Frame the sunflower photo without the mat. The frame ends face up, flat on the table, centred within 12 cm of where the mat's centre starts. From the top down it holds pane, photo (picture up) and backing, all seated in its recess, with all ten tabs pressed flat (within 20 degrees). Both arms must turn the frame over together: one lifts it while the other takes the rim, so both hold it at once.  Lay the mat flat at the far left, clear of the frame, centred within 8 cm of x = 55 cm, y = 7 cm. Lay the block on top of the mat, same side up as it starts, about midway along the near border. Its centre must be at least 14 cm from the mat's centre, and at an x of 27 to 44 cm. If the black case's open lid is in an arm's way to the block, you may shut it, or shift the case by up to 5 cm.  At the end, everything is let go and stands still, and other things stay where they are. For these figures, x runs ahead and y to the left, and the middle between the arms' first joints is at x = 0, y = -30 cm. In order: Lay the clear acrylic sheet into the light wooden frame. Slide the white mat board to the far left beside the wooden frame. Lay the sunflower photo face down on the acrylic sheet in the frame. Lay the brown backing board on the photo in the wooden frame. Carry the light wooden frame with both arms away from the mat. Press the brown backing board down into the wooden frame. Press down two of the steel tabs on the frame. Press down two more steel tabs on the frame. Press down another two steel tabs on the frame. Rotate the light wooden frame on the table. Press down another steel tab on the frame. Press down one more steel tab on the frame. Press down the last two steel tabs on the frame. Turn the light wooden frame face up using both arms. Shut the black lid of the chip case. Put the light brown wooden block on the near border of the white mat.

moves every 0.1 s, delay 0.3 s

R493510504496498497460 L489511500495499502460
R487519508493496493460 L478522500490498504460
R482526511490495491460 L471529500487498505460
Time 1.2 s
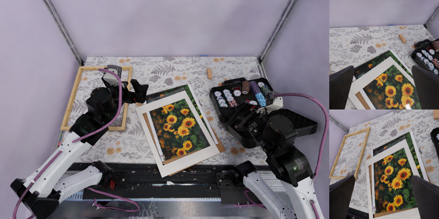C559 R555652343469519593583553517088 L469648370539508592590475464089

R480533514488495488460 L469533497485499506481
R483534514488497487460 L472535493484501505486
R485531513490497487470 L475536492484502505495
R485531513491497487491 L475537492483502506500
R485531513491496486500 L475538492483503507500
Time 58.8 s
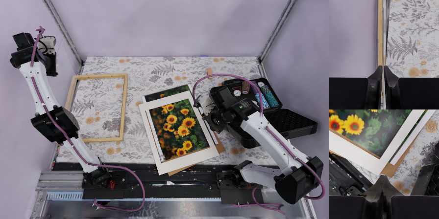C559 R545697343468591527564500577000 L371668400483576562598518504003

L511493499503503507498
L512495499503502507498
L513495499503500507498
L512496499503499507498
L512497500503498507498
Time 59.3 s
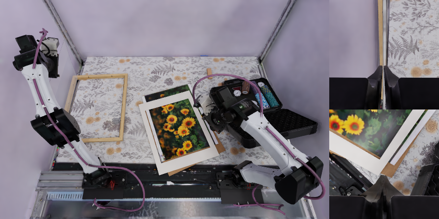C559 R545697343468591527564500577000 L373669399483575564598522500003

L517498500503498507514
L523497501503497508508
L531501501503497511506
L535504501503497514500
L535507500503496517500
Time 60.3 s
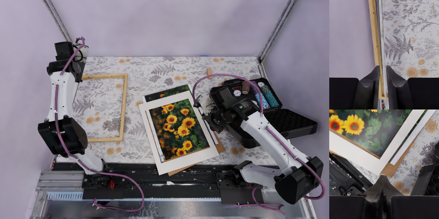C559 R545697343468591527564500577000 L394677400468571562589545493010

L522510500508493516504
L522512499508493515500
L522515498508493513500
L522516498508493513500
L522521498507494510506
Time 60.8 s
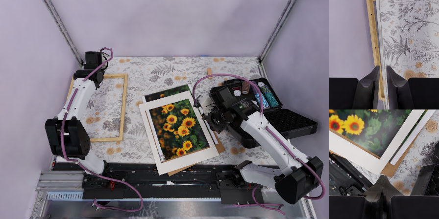C559 R545697343468591527564500577000 L406685401456564563578562492014

L523529499506494507506
L523537499505494505500
L522544498504494503508
L520546497504494501507
L518545497504494500505
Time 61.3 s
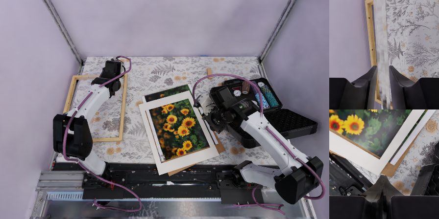C559 R545697343468591527564500577000 L416693401450557565571570494019

L516544497505494499507
L515546497505494498506
L513542496504494497505
L510539495504495495506
L508536495504495493506
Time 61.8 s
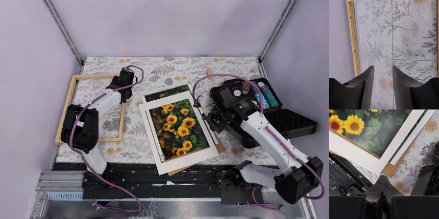C559 R545697343468591527564500577000 L424710402450557565572569495032

L506529494504496494506
L507524494503497494500
L507519494502498495500
L507517494502498495500
L510516493501499496500
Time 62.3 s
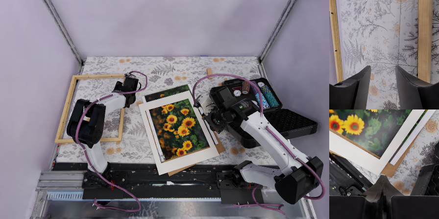C559 R545697343468591527564500577000 L426720402451559564576565499039

L514517492
L517516491
L520515491
L518510492
L515505493
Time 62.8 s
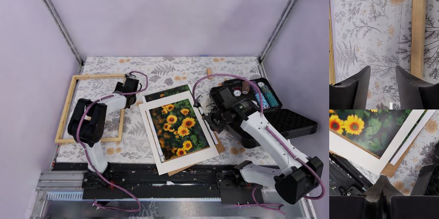C559 R545697343468591527564500577000 L429722402453559565579562501039

L512501494500497501500
L510499494500497501500
L509500493499497502500
L508500492499496503500
L506501492499496503500
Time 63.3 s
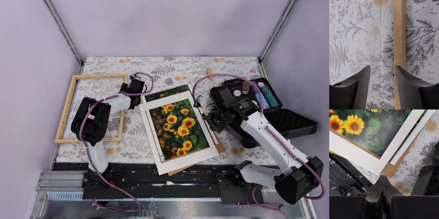C559 R545697343468591527564500577000 L435723403456560566580560499039

L503502491499496503500
L500503491499496503500
L498503491499496503500
L498502492500497503500
L498502493500497503500
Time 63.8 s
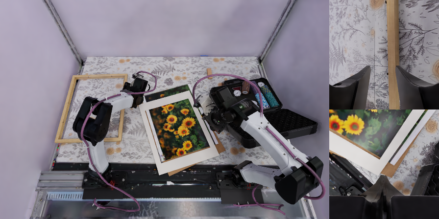C559 R545697343468591527564500577000 L438723403456561566581559499039

L499502493500498503500
L499503494499498503500
L498503495
L498504496
L498502498
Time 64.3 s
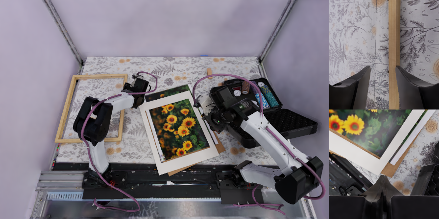C559 R545697343468591527564500577000 L438722402453560565579561501039

hold
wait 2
L499484497
L499467495
L492461489497500492461
L487454487497498483461
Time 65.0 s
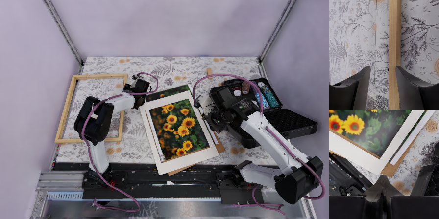C559 R545697343468591527564500577000 L438723401452560564578562501039

L478460482496497474474
L469472477494496470500
L479486481494498477500
L483496477492501476500
L485502472490502475500
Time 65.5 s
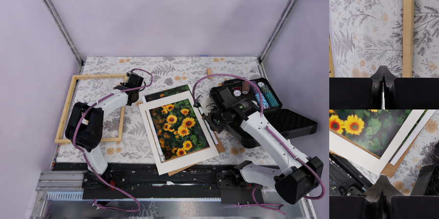C559 R545697343468591527564500577000 L430712395458569558586551502000

L490503476492503478500
L482497474493501477500
L484494474493503475500
L491496479494505479500
L485497475494504478500
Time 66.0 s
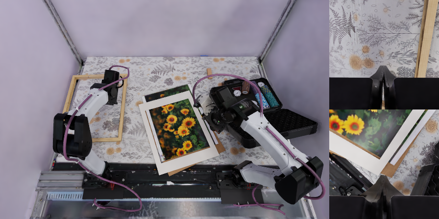C559 R545697343468591527564500577000 L419711387471582549595530505000

L486497474494505476500
L492495479496506479500
L486496476499505485500
L487496477502508490500
L491495480504509493500
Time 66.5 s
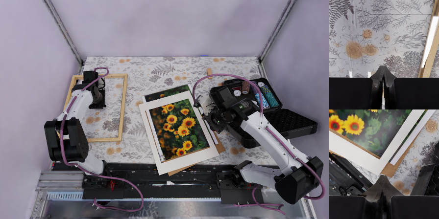C559 R545697343468591527564500577000 L409713378489592538599508509000

L483499476504507495500
L482502478504507496500
L483504478504507496500
L489500488505507496500
L493498493506507497500
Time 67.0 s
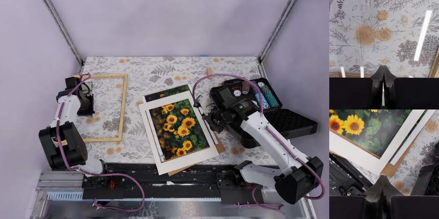C559 R545697343468591527564500577000 L401715369495593537600502508000

L495497496507507497500
L494498495507506497500
L493497496507505497500
L495496499507506498500
L497495501507506498500
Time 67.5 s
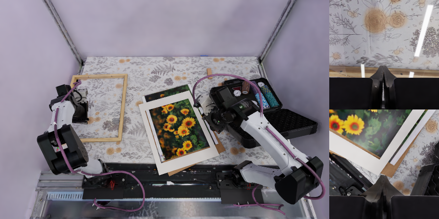C559 R545697343468591527564500577000 L396718362497594535600501507000

L498495501508506498500
L497495501508505498500
L497496501508505498500
L499495503507505498500
L501494506507505498500
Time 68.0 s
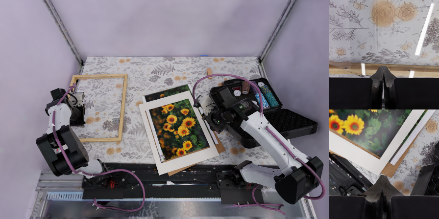C559 R545697343468591527564500577000 L392719359497594535600501507000

L503493507507505498500
L503494507507504498500
L503494507507504497500
L503494507507504497500
L503494506507503498500
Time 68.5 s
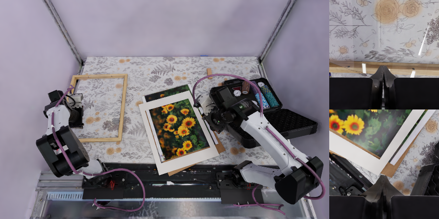C559 R545697343468591527564500577000 L391719358497594535600501506000

L503495505505503499500
L503497504503502499500
L502499502
hold
hold
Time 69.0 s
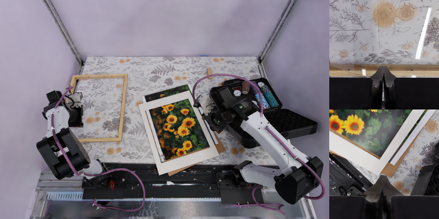C559 R545697343468591527564500577000 L392717359500591541600499502000

hold
hold
L507498507502501507532
L515495513505503515532
L522491519508504522527
L523486522510504526500
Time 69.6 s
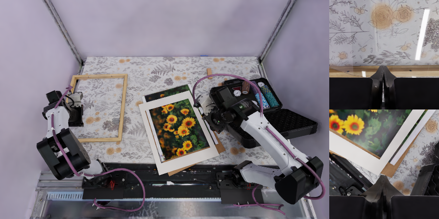C559 R545697343468591527564500577000 L392717360500591542600499502004

L517482525512501528500
L512483525513498528500
L511485524513497528500
L511484524514497528500
L511480525515497529500
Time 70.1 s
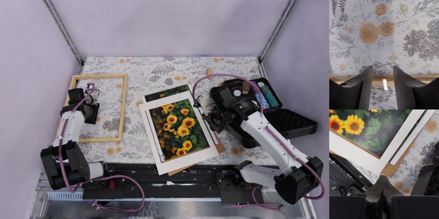C559 R545697343468591527564500577000 L405715367485585551596524487031

L511478526516497529500
L514481526517497529500
L516487526516497529500
L520494526512495529500
L523496527511494528500
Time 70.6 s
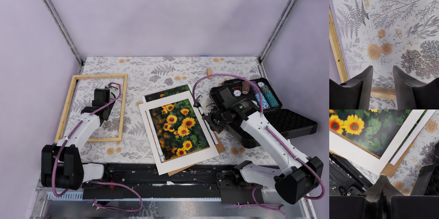C559 R545697343468591527564500577000 L415710376467569564583554485031

L516493521510493522500
L518489523511493520500
L522485526513493518500
L526488527512494518500
L529498525510494520500
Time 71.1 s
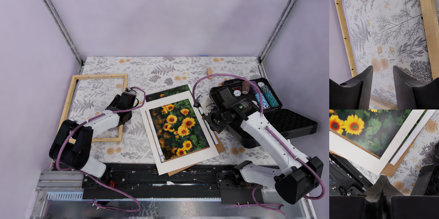C559 R545697343468591527564500577000 L426716383451554568562577484031

L528502522510494522500
L520497518510494519500
L512502513510495515500
L505505509510495512500
L497500508510495509500
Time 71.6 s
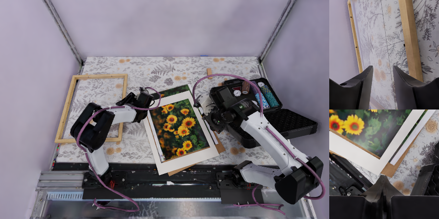C559 R545697343468591527564500577000 L437721392443542570546587485031

L491499505508495507500
L486492502507496505500
L481490500507495504500
L478491498505495504500
L477490499505495504500
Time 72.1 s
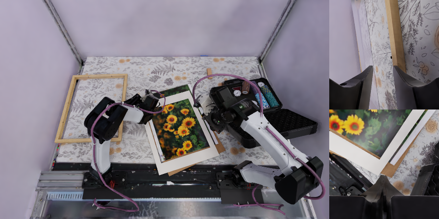C559 R545697343468591527564500577000 L438725395441535573540591489031

L479489500505496503500
L481488501505497502500
L482488502505497501500
L483487502505498500500
L488486502505498500500
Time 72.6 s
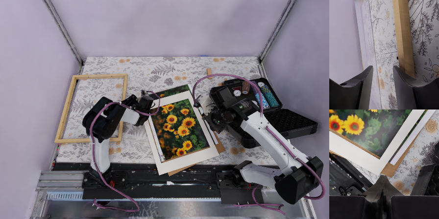C559 R545697343468591527564500577000 L431726394438533571537592490031

L493485501505498500484
L497484502505498500484
L499484501505498500488
L499483500505498500500
L499482500505498499484
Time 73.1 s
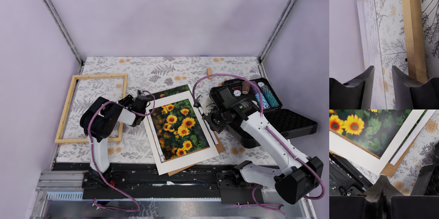C559 R545697343468591527564500577000 L427726394437532571537593490017

L498481500505498500484
L498481499504498500490
L499486499
L500491499
L500494499
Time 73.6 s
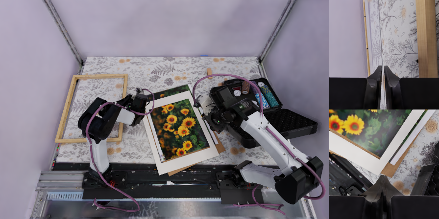C559 R545697343468591527564500577000 L426721395436529571537593496004

L500495499
L500496499
L500496499
L500496499
L500496499
L499497499
hold
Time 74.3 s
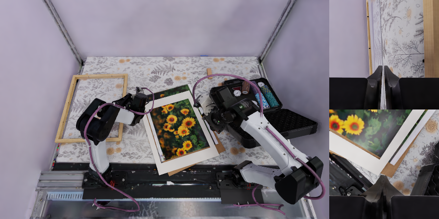C559 R545697343468591527564500577000 L426720395436528571537593496004

hold
hold
hold
L506499500
L511497499
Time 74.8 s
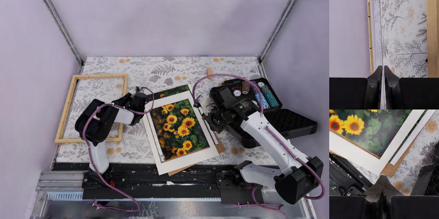C559 R545697343468591527564500577000 L426719395436528571537593496004

L515496499
L519495498
L523495497
L524495496500501501497
L523495497
L521496497
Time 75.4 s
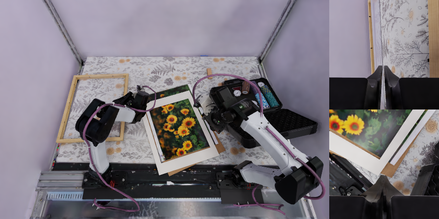C559 R545697343468591527564500577000 L429717395435529570537593495004

L518497497
L513499498
L512500498
L512500498
L514499498
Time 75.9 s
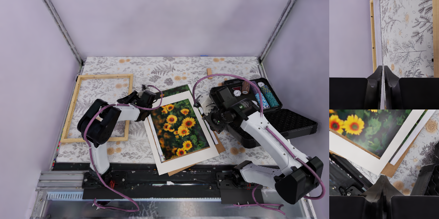C559 R545697343468591527564500577000 L435715394436530571537593494004

L515499498502500502497
L512500498
L510502499
L507503499
L506503500
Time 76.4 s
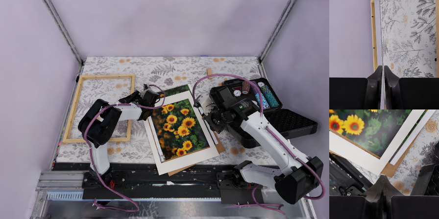C559 R545697343468591527564500577000 L437714394436530571537593494004

L506503500
L506503500
L505503500
L504501500
L502500501
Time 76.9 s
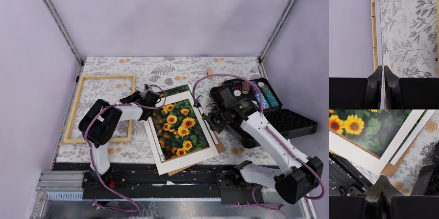C559 R545697343468591527564500577000 L438714394436529571536593495004

hold
L500499502
L500499501
L500499501
L500499501
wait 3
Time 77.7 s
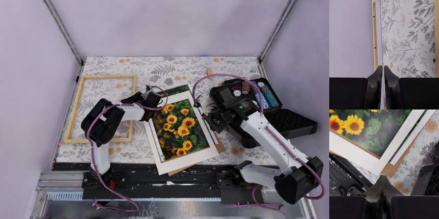C559 R545697343468591527564500577000 L439715394435528571535594495004

hold
hold
L494484500499500492497
L489468501498500484497
L484458501498500480497
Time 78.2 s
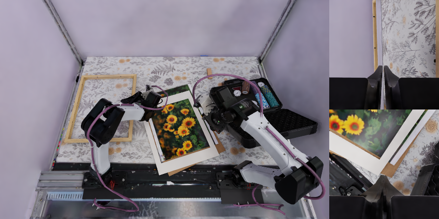C559 R545697343468591527564500577000 L439714394436528571537593496003

L482453501498501479497
L481460498497501480497
L482469496495501482498
L480470496495500482498
L477467496496500482498
L475466495496500482498
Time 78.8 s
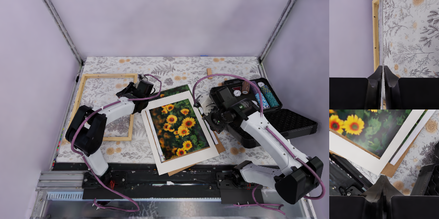C559 R545697343468591527564500577000 L435700396444541572555583496003

L474466494496501482498
L474468493496501481498
L473470493496501481498
L473471492496501481498
L473471492496501481498
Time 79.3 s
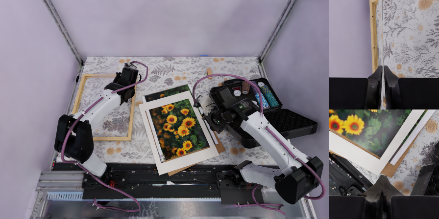C559 R545697343468591527564500577000 L427688397453553570572570495003

L477476491497501483498
L482481490497501485498
L485484490498502487498
L486485489498502488498
L489487490498501491498
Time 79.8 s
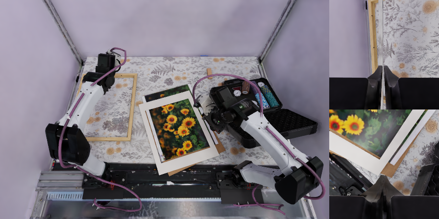C559 R545697343468591527564500577000 L417679399464563569584554495003

L493490490499501495498
L497493490499500497498
L497495490
L497494490
L496494491
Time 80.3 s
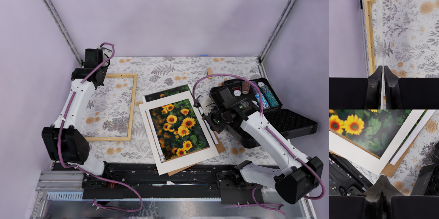C559 R545697343468591527564500577000 L414677398471567568589546493003

L497493491
L496493492
L496495495
L497497498
hold
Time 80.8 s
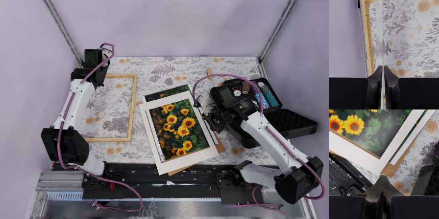C559 R545697343468591527564500577000 L414676397472568568589545492003

hold
L500501502
L500501502
L500501502
hold
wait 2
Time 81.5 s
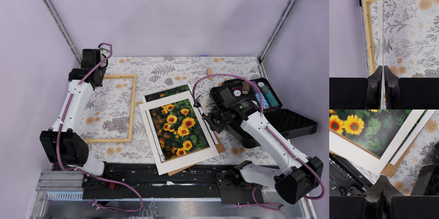C559 R545697343468591527564500577000 L414675396472568568589544492003

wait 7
L484490503500500494498
L468480505499500488498
L457476505499500484498
L459480503498503482498
L472491501496508482498
L490500501495511485498
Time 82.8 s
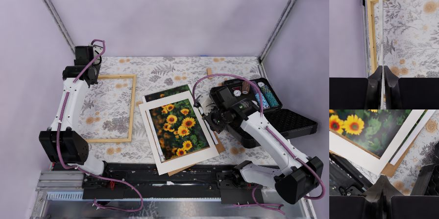C559 R545697343468591527564500577000 L402669397471568568593538501003

L495502502495511486498
L497503500496511488498
L494500500497510488498
L492499499498508490498
L495499500498508491498
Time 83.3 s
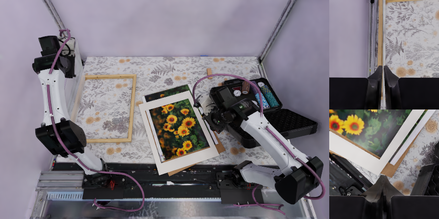C559 R545697343468591527564500577000 L390665398482573566597523503003

L501501500499509492498
L503501501499509493498
L506502500499509494498
L505500501499508495514
L504502501499507495508
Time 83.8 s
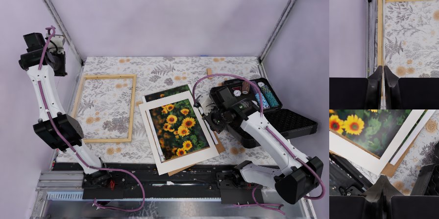C559 R545697343468591527564500577000 L383665398488574566599514502003

L503502501500507494506
L502504500499507493500
L504506500498507494500
L507506500498507495500
L511507500498507496500
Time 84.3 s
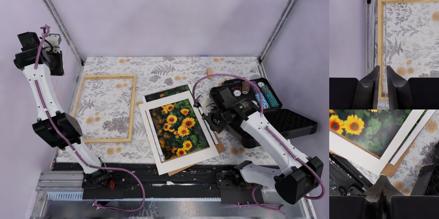C559 R545697343468591527564500577000 L381663398490574567599511502011

L512506499498507496500
L511506499498507496489
L511505499498507496489
L510505500499506497495
L507505500499505498500
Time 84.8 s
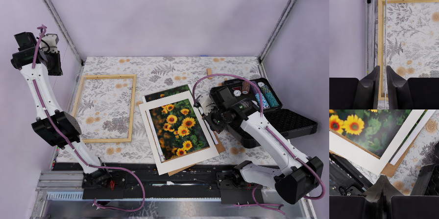C559 R545697343468591527564500577000 L380664398491574566599510502005

L504504500499503499500
L502504500
L501503500
L500503500
L500503500
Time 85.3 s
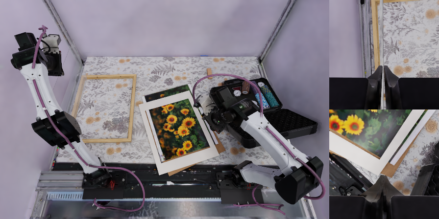C559 R545697343468591527564500577000 L382664398496575567600508497003

L500503500
L500503500
L499503500
L500503500
L500503500
L500503500
L499503500
L498502499
L498502499
L498502499
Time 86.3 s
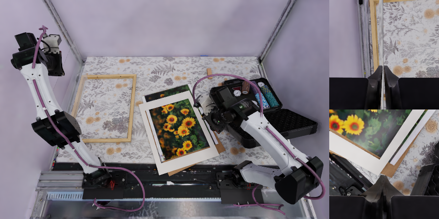C559 R545697343468591527564500577000 L383664399498575567600507496003

L499502499
L499502499
L499502499
L496499500
L492497501
L489494501
L488492501499498500498
L491493499
L497494497
L501495496
